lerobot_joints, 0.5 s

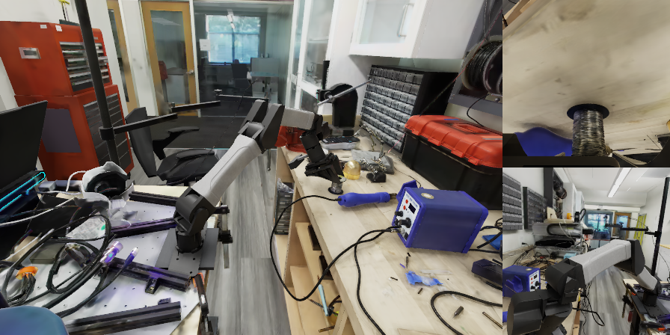R joints 42 146 132 -65 31 -109, 488 267 58, 46 -29 -84, 53 85 0, 53. Camera 131 -487 467, 4 90 -44, 100 -4 3
{"j1.pos": 41.5, "j2.pos": 146.4, "j3.pos": 132.0, "j4.pos": -65.0, "j5.pos": 31.4, "j6.pos": -109.2, "grip.pos": 71}

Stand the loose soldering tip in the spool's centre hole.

{"j1.pos": 41.5, "j2.pos": 146.2, "j3.pos": 131.1, "j4.pos": -64.7, "j5.pos": 31.1, "j6.pos": -109.2, "grip.pos": 99}
